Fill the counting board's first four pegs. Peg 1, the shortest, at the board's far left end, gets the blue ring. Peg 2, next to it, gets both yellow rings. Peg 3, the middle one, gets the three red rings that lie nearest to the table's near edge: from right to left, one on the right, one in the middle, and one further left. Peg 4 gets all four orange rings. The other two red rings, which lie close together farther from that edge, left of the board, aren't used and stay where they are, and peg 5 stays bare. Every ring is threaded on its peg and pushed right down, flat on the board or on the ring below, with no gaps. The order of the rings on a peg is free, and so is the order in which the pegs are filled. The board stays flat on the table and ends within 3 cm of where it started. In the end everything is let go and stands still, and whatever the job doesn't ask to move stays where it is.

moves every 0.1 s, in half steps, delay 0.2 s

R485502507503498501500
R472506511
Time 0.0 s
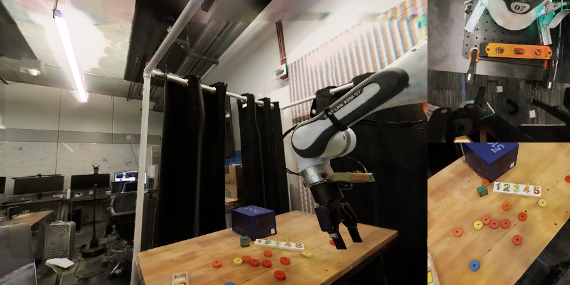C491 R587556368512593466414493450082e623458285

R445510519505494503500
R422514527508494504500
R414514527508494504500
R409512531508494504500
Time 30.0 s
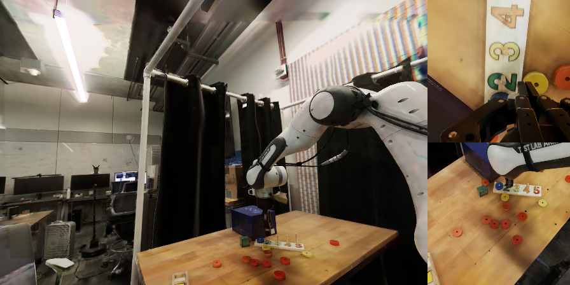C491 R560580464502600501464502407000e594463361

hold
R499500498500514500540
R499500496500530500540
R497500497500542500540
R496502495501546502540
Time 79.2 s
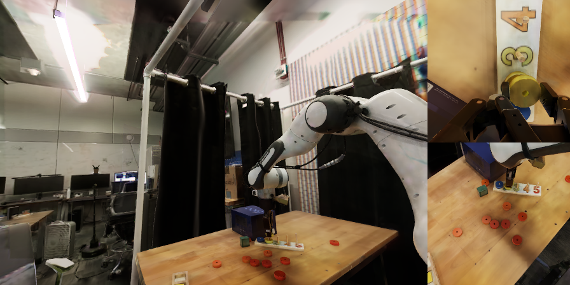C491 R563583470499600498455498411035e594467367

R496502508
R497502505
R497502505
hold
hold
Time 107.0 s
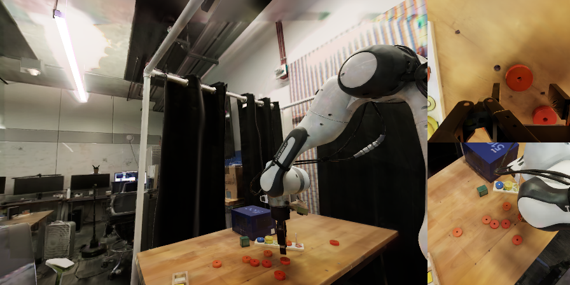C491 R565583432500600500459500409054e600453339

R503502503
hold
hold
hold
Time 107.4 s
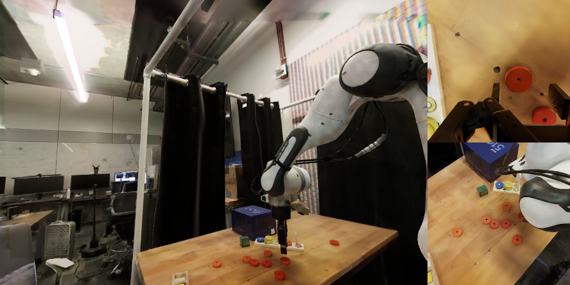C491 R566583432500600500458500409054e600453339

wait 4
R499512503
R499524503
R499534503
R498540501
R498538501
R498532501
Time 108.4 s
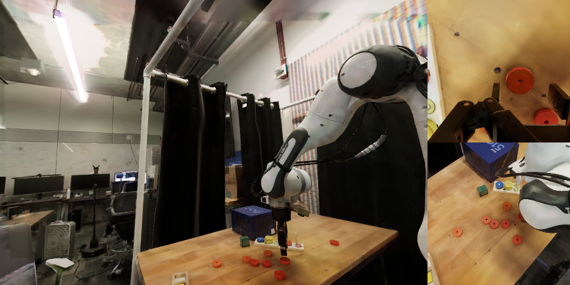C491 R565585432500600500458500409054e600453340

R499526503
R501524502
R501524502
R500518500
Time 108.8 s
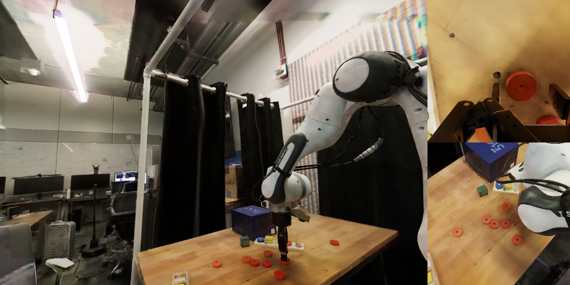C491 R565589432500600500458500409054e599454343

R500518500
R500516500
R500512500
R500510500
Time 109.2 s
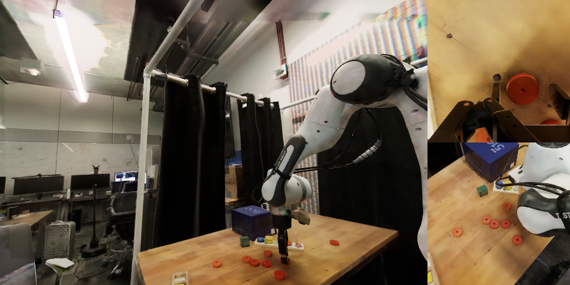C491 R565591432500600500458500409054e598454344

R500506500
R501506502
R501504502
hold
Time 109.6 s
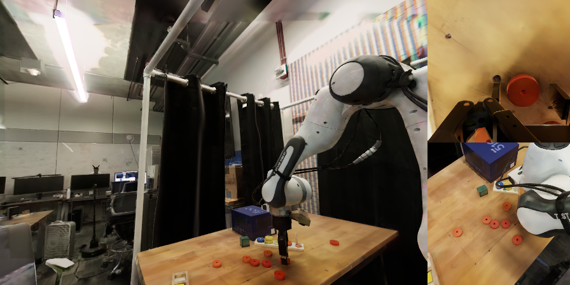C491 R565592432500600500458500409054e598455345

hold
hold
hold
hold
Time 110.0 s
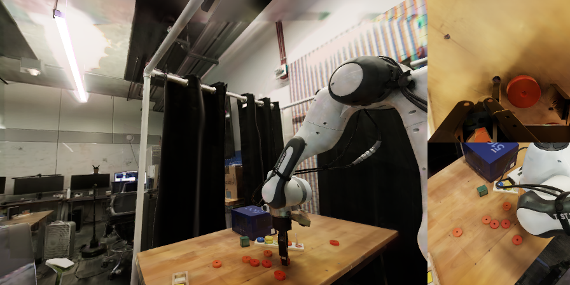C491 R565593432500600499458499409054e598455345

R501500502500498500460
R501500502500498500460
R501500502500498500460
R501500502500498500460
R501500502500498500464
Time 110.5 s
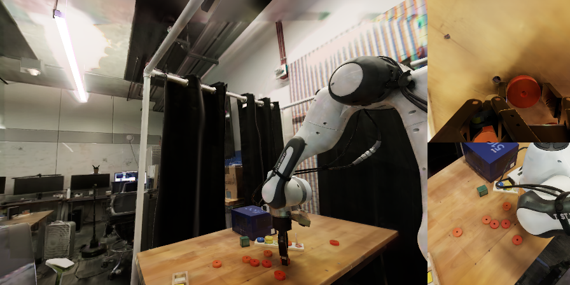C491 R565593432500600500458499409039e598455345

R501500502500498500464
R501500502500500500464
hold
hold
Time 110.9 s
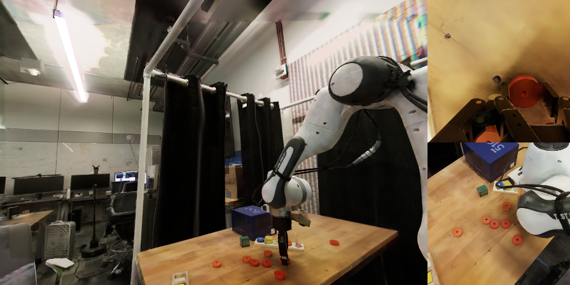C491 R565593432500600500459499409036e598455345

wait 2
R501486504
R502472506
R511452534
R518434557
R526432576
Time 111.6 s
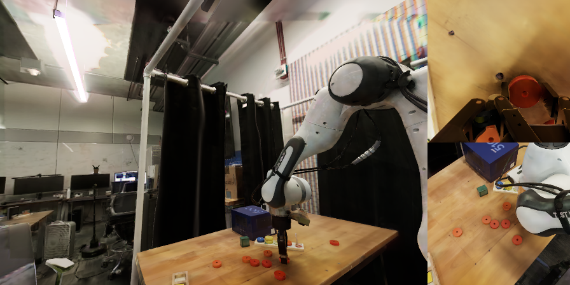C491 R565592434499600500459500409036e598455345

R528440583
R526454584
R517476560
R512486559493498498490
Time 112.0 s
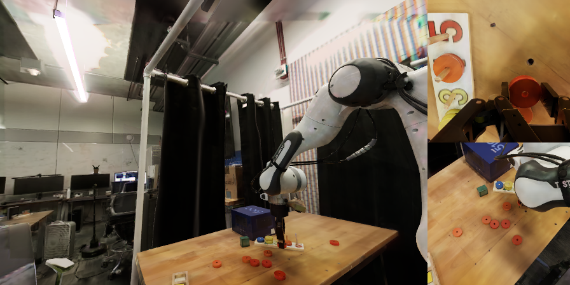C491 R568582445499600502458502409036e599455346

R509490556493498498490
R509490556
R509490548
R509494541
